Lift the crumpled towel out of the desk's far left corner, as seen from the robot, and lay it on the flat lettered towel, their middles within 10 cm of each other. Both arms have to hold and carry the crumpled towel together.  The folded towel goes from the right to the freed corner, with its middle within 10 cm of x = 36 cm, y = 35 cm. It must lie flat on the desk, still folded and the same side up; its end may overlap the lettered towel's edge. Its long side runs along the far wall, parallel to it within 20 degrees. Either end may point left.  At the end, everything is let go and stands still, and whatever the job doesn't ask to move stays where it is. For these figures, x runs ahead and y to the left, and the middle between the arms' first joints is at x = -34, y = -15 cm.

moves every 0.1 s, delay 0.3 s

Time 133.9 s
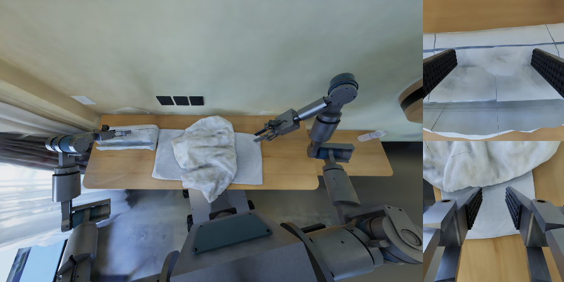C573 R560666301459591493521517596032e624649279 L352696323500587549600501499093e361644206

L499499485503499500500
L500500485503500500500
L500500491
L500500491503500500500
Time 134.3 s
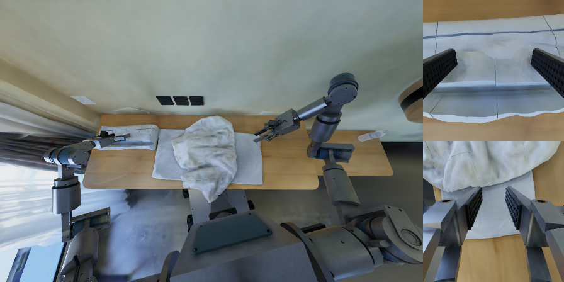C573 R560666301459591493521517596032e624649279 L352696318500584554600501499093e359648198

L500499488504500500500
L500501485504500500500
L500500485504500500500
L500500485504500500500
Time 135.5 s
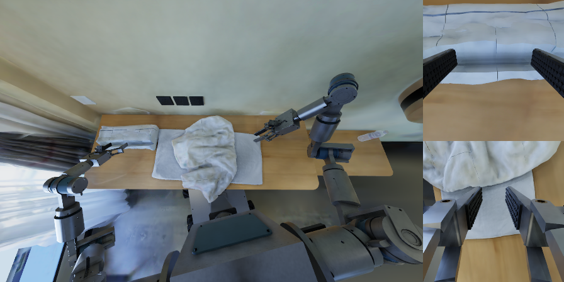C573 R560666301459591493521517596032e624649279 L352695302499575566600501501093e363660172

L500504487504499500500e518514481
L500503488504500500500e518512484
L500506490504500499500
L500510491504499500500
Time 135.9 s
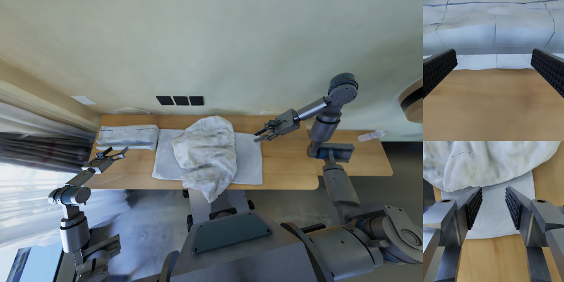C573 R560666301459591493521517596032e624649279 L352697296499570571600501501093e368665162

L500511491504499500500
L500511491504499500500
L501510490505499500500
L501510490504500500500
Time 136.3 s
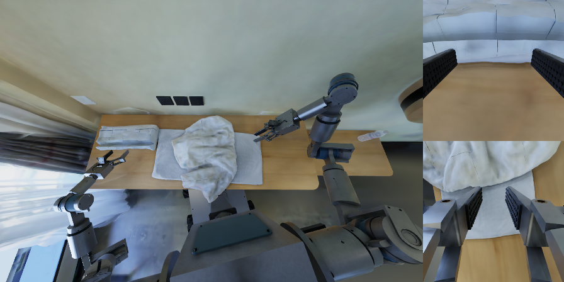C573 R560666301459591493521517596032e624649279 L352700292498566575600501502093e375669155

L500512494503500499500
L500513498503499500500e517508496
L500513498e517509498
L500510499502500499500
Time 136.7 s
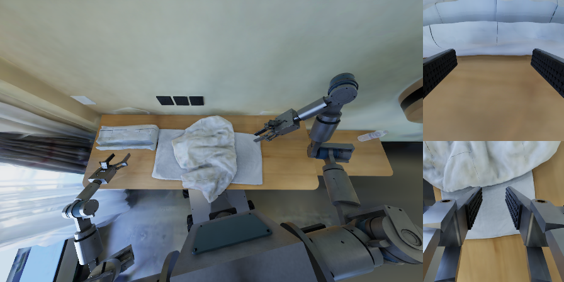C573 R560666301459591493521517596032e624649279 L352704288498561579600501502093e382672148

L500509499502500500500
L500508499502499500500
L500508500
L500507501
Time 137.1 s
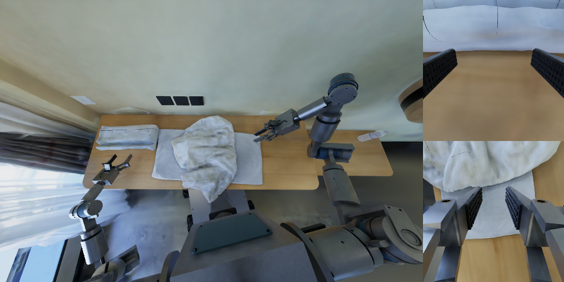C573 R560666301459591493521517596032e624649279 L352708288498559581600501502093e387674147

L500506501
L500505501501500500500
L500505501
L500504501e507504503
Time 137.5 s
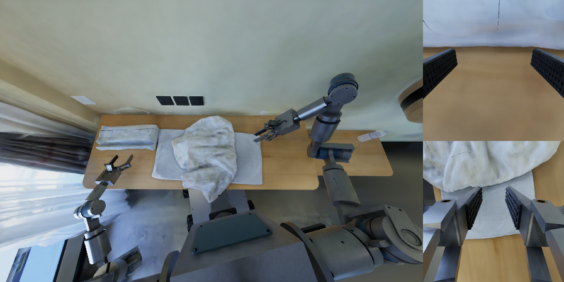C573 R560666301459591493521517596032e624649279 L352712288497557582600501503093e390675146

L500503501e507504503
L500504501
L499503501501500500500
L499502501
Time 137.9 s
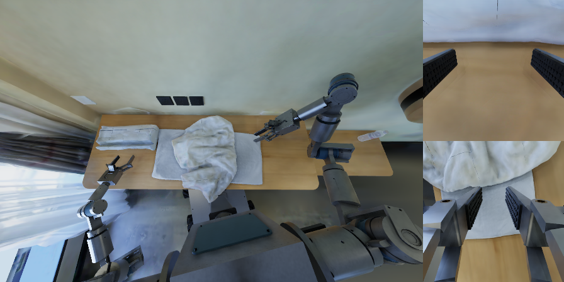C573 R560666301459591493521517596032e624649279 L352715287497557582600501503093e391676146

L500502501
L500502500
hold
L500501501
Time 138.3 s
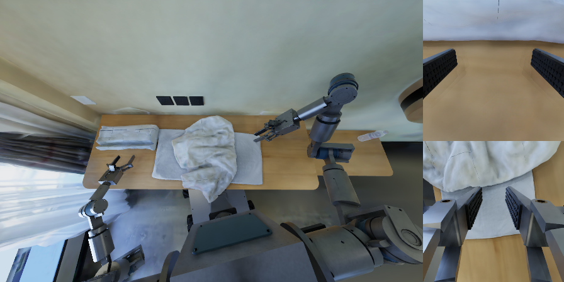C573 R560666301459591493521517596032e624649279 L352716288497557582600500503093e392676146

L500502501
L500502501
L500502501e506503502
L500501501501500500500e507503502
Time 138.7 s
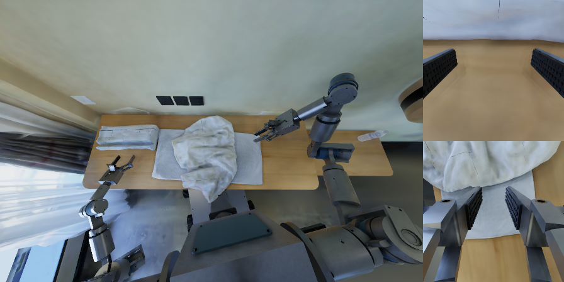C573 R560666301459591493521517596032e624649279 L352717288497557582600500503093e392677146

L500501501
L499502500
L499502500
L500501501
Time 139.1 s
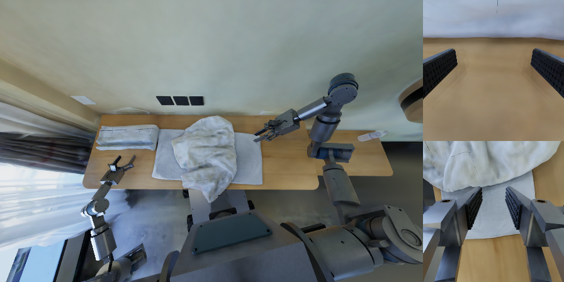C573 R560666301459591493521517596032e624649279 L352718288498556583600500503093e394677147

hold
hold
hold
hold
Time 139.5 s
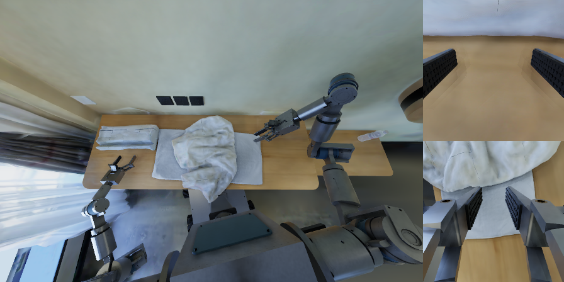C573 R560666301459591493521517596032e624649279 L352719288498556583600500503093e394678147

L500500505
L500500510
L500500513501500501500
L500500514
L500500513
L500500509
L500500508
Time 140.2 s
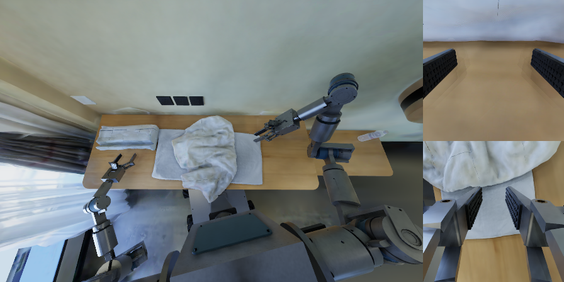C573 R560666301459591493521517596032e624649279 L352719292497556583600501503093e394678150

L499499509
L499499509
L500499507e504503509
L501496505e504503507
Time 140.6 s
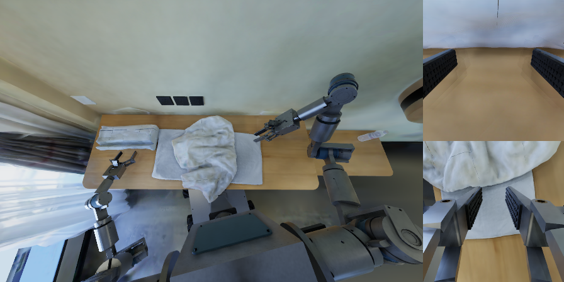C573 R560666301459591493521517596032e624649279 L352719296497555583600501503093e394679154

L500493504
L499493502
L500492501
L500492500
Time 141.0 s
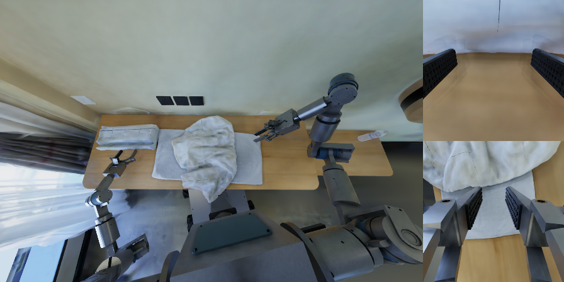C573 R560666301459591493521517596032e624649279 L352718299497555583600501503093e394680157

L500493500
L500493501
L500492501
L500493500
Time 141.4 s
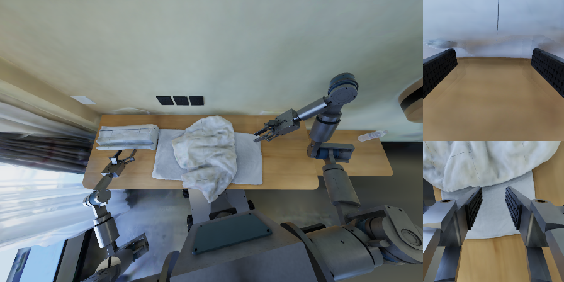C573 R560666301459591493521517596032e624649279 L352716299497556583600500503093e393680158

L500495500
L499497500
hold
Le504502502
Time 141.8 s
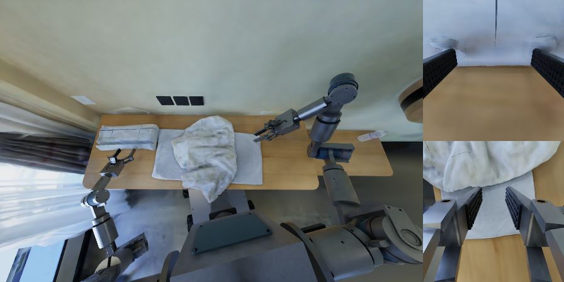C573 R560666301459591493521517596032e624649279 L353713299497556583600501503093e393680158

Le504502502
hold
hold
hold
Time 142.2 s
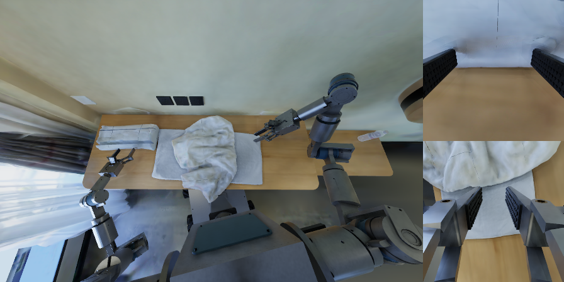C573 R560666301459591493521517596032e624649279 L352712299497556583600501503093e393680158

hold
L501505497
L501510494500499499500
L500513496
L500514500
L500513501
